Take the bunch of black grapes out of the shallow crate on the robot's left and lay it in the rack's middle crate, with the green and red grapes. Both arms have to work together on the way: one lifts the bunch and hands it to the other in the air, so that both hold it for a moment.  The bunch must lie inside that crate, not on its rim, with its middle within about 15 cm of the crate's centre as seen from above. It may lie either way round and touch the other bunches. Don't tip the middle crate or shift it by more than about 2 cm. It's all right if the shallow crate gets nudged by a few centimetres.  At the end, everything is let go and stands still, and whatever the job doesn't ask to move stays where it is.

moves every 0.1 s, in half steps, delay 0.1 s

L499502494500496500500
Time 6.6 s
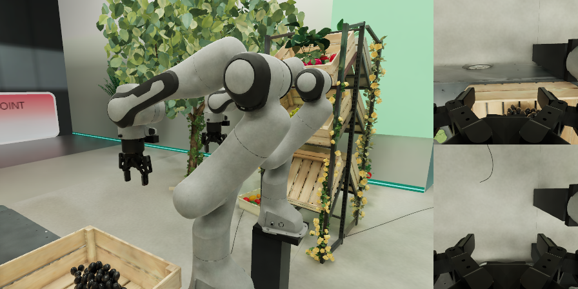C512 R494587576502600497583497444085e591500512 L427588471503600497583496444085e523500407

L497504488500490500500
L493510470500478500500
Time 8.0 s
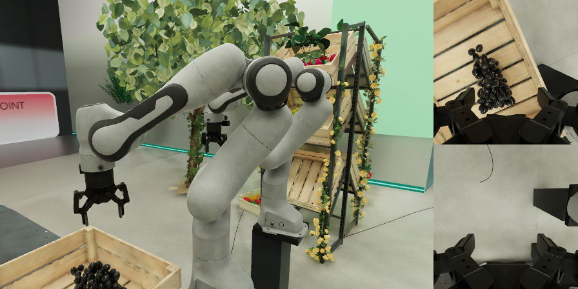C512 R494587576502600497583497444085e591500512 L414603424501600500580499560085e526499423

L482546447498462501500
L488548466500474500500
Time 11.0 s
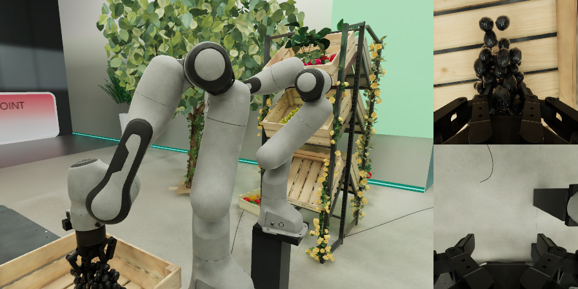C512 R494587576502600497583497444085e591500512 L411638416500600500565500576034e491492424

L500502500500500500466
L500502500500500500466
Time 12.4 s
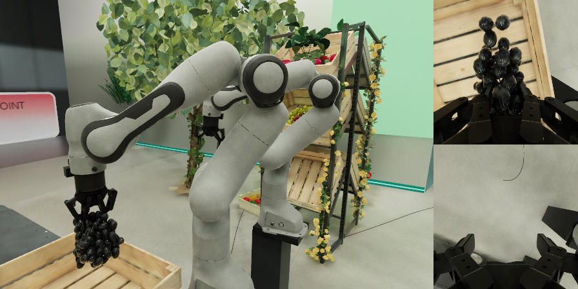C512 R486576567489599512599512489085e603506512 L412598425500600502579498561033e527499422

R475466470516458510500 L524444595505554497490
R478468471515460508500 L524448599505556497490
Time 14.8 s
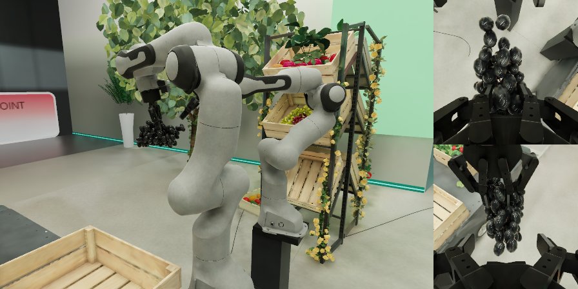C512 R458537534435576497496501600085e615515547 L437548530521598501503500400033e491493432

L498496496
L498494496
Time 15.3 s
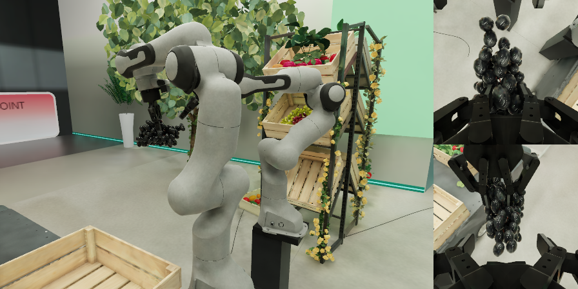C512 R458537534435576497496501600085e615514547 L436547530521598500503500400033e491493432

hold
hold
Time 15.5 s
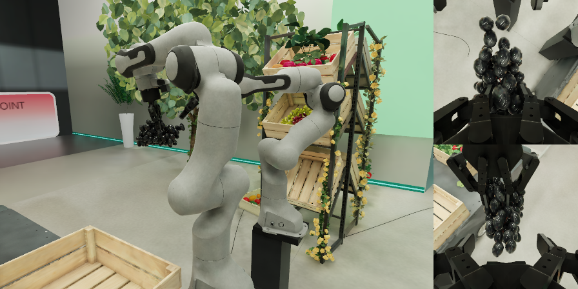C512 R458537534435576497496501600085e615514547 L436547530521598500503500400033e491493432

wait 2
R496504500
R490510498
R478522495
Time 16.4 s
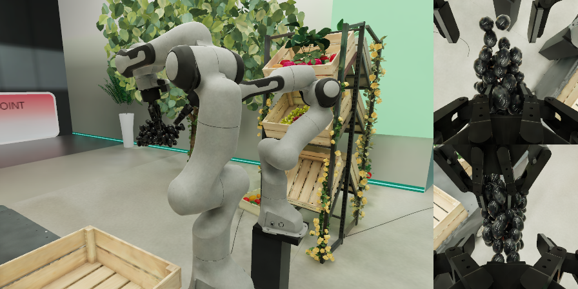C512 R450545533436576498497500600085e608508546 L436547529521598500503500400033e491493432

R469536499
R474528501
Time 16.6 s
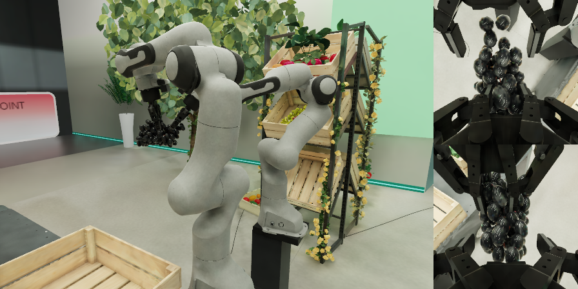C512 R447549533436576498497500600085e604506545 L436547529521598500503500400033e491493432

R480522500
R489512501
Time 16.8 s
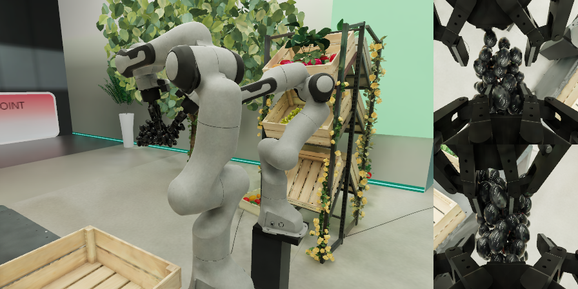C512 R445551533435576498497500600085e602504545 L436547529521598500503500400033e491493432

R496506500
R498502501500500500460
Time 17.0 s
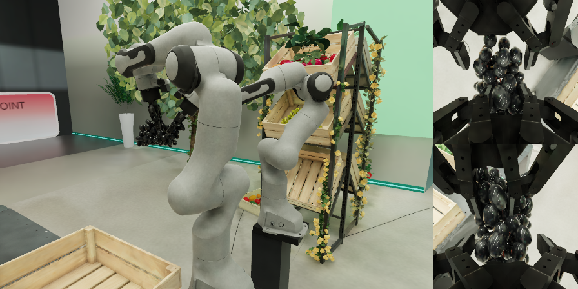C512 R444552533435576498497500600085e601504545 L436547529521598500503500400033e491493432

R498502501500500500460
R498500501500500500460
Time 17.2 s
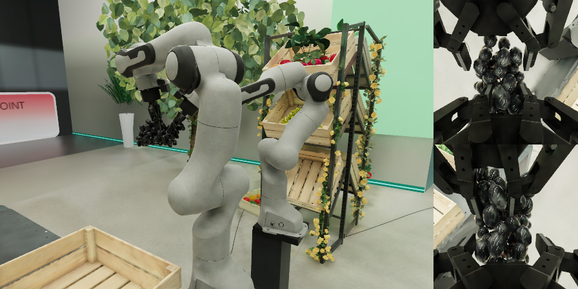C512 R444552533436576498497500600072e601504545 L436547529521598500503500400033e491493432

R500500500498500501460
R501500502498500501460
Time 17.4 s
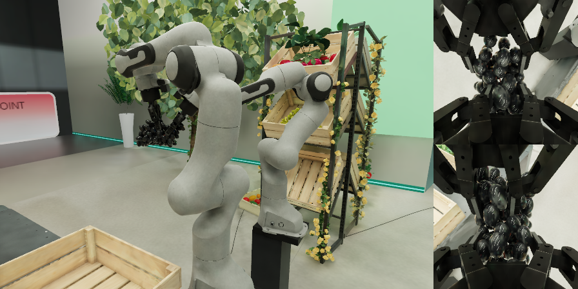C512 R444552532436576498496500600061e601504545 L436547529521598501504500400033e491493432

R501500502498500501460
R501500502500500500460
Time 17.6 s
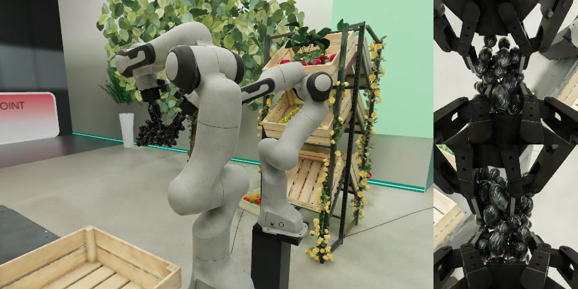C512 R444552532436576497496500600059e601504545 L436547529521598500504500400033e491493432

R499500503500500500460
R499500503500500500460
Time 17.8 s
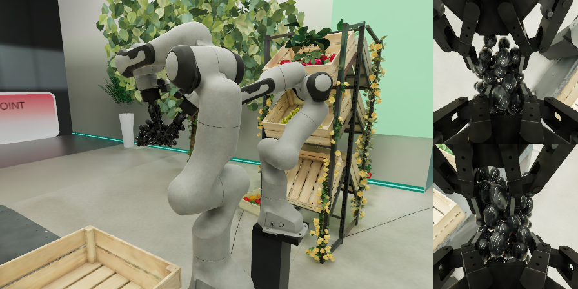C512 R444552532436576497496500600059e601504545 L436547529521598500504500400033e491493432

hold
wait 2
L500500500502500499540
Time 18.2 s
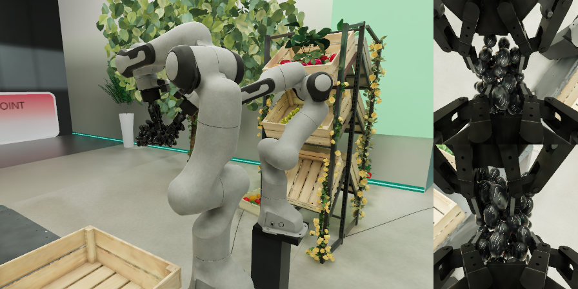C512 R444552533435576497496500600059e601504545 L436547530521598501504500400033e491493432

L500500500502500499540
L502500499500500500540
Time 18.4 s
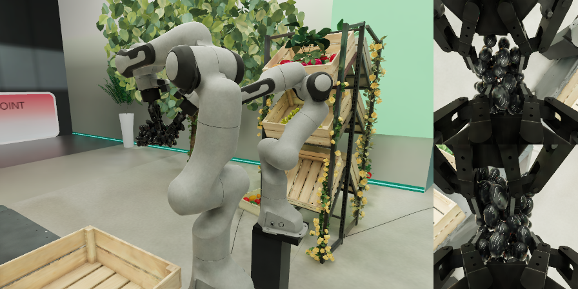C512 R444552533435576497497501600059e601504545 L436547529521598501503500400042e491493432

L501500502500498500536
R500500496 L497494503500500500527
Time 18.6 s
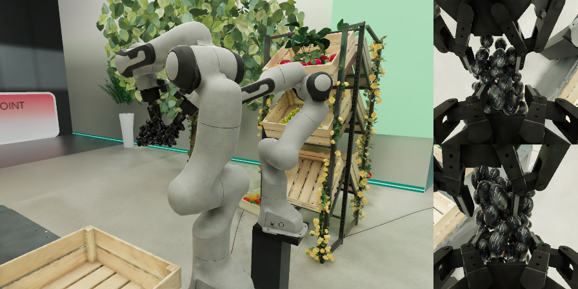C512 R444552533436576497497500600059e601504545 L436547529521598501503500400061e491493431

R500500496 L493488503500500500518
L478464499500500500508
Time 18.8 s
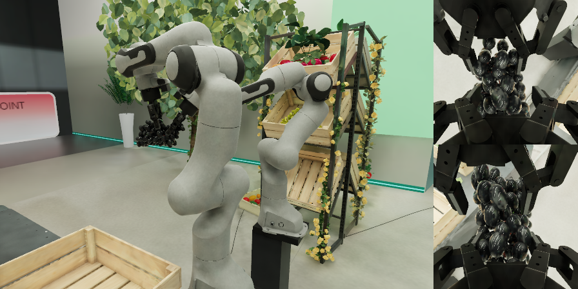C512 R444553533436576497496500600059e601504545 L437546530521598501503501400078e491493432

L468444497
R507496506500506500490 L457424498
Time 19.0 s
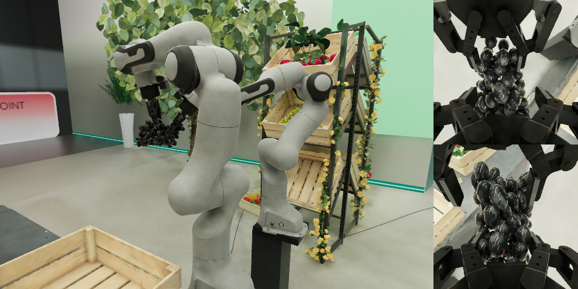C512 R444552533436576498497501600059e601504545 L433538529521598502503501400078e489493434

R515494513503510501490 L455418499
R538488531508520503490 L459426502
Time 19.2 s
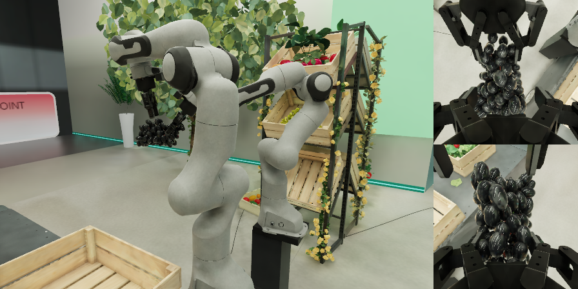C512 R445552534435576500500500600059e603505544 L430532529521598502503501400078e486493436

R556486545509530505490 L462434500
R580478567514544507490 L476458500
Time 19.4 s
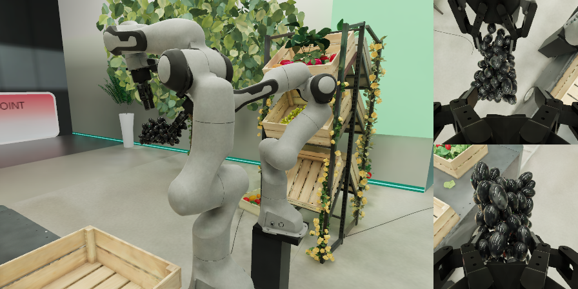C512 R450550538434575508510498599059e608508539 L427524529521598502503501400078e483494440

R591474577517552508490 L484478499
R601470583519556507490 L491496500
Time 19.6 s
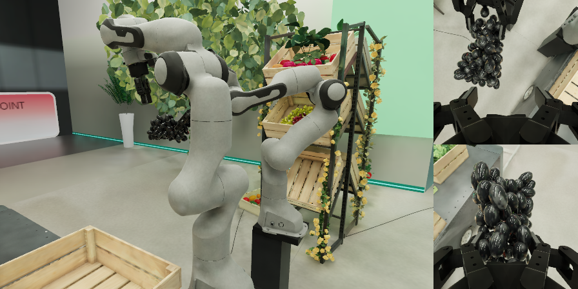C512 R459547546436572524529493596059e617514530 L425521529522598501503501400078e481495441

R602472583517556508490 L494502501
R601470583517558508490 L494502501
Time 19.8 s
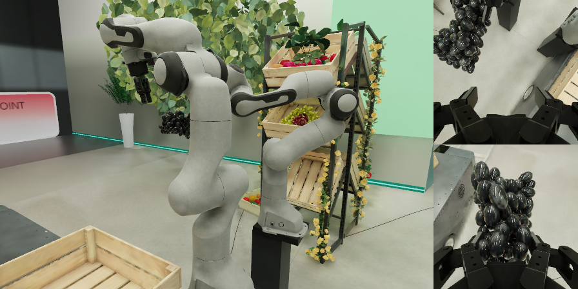C512 R470544555440569541547489587059e623522519 L425521529522598501503501400078e481495442

R601470585517558508490 L496502500
R601470583517558508490 L496502500
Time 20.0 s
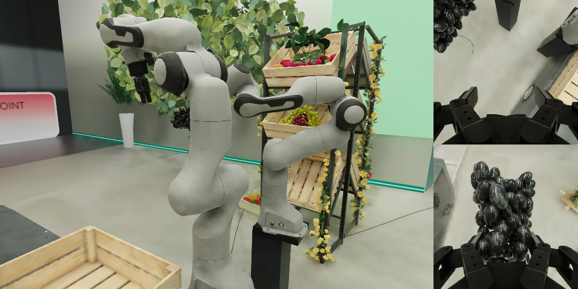C512 R480541564449564557565486574058e626529509 L425521529522598501503501400078e480495442

R601470583517556508490 L496502500
R596472579519554507490 L496502500
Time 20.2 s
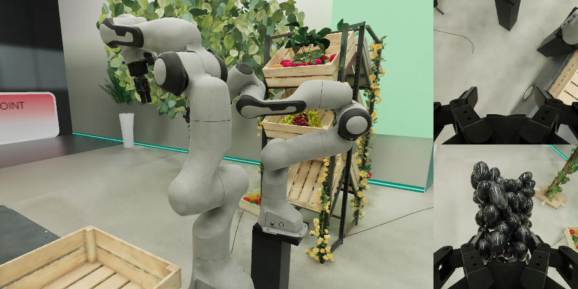C512 R491538572460560570580485558058e626535500 L425521529521598501503500400078e480495442

R593472576516552506490
R596470579516554506490e465518430
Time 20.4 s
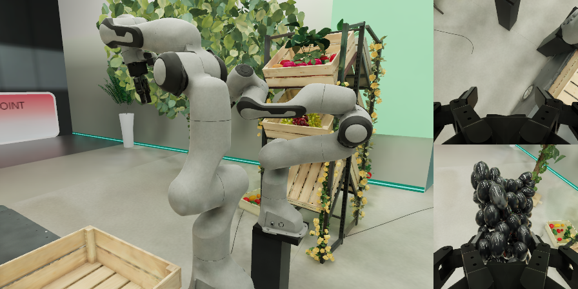C512 R500535580473554580590484541058e624539491 L425522529521598501503500400078e480495442

R600468582517556508490e454506433
R601466581517558508490
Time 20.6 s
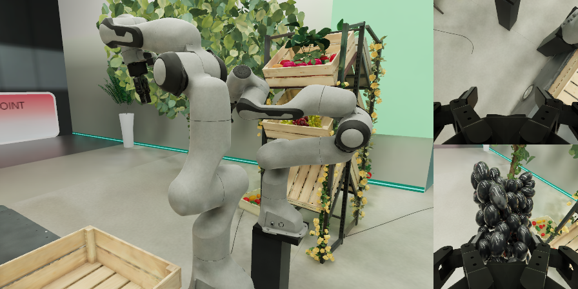C512 R511532589489549586597485521058e619540484 L425521529521598501503500400078e480495442

R601468581517558508490
R602464583516558506490
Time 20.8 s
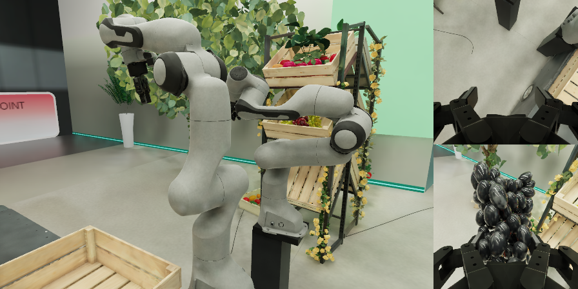C512 R522529597506544589599488499058e611539477 L424522529521598501503500400078e480495442

R597466585516556506490
R593466580517554508490
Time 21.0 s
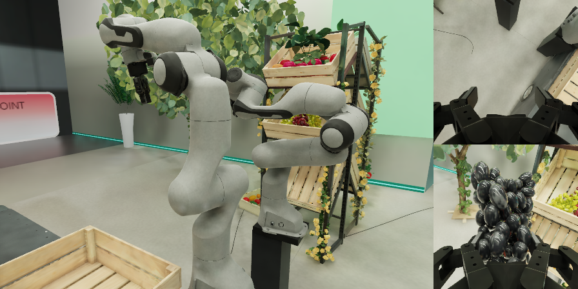C512 R532526605524540588597491478058e601535471 L424522529521598501503500400078e480495442

R592466579517554508490
R576472564513544505490e413438507
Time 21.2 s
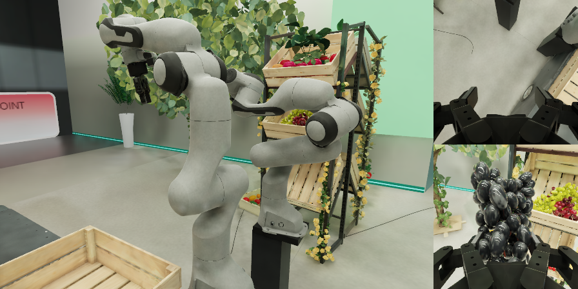C512 R542523613540536584591496459058e589529469 L424522529521598501503500400078e480495442

R559476552510536502490e431444519
R533484529507520501490
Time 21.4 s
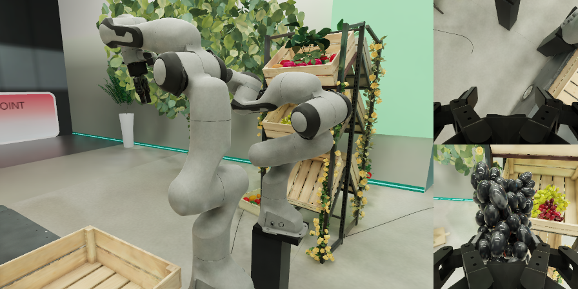C512 R548521619550534580585498447058e581523470 L424522529521598501503500400078e480495442

R525488515504512500490
R511492506
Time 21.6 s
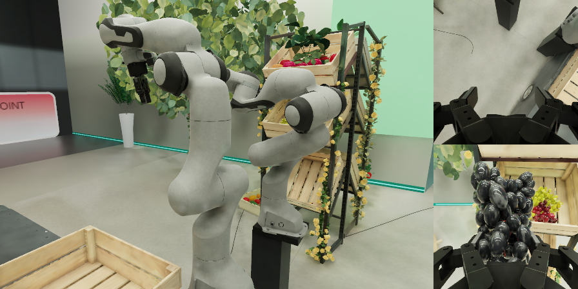C512 R551520620554533578582500443058e579521471 L424522529521598501503500400078e480495442

R505496502
hold
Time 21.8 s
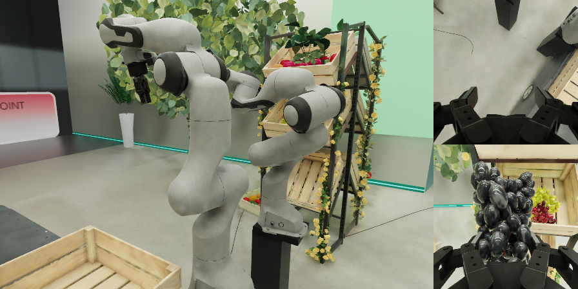C512 R551520621554533577582500443058e578521471 L424522529521598501503500400078e480495442

hold
hold
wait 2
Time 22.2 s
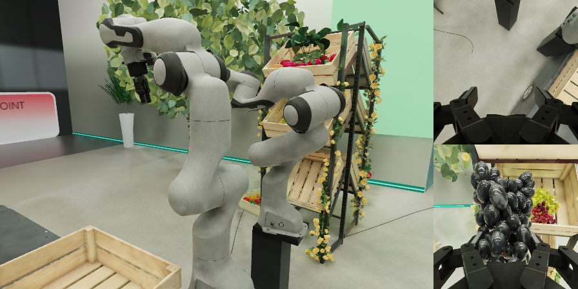C512 R551519621554533578582500443058e578521471 L424522529521598501503500400078e480495442

hold
hold
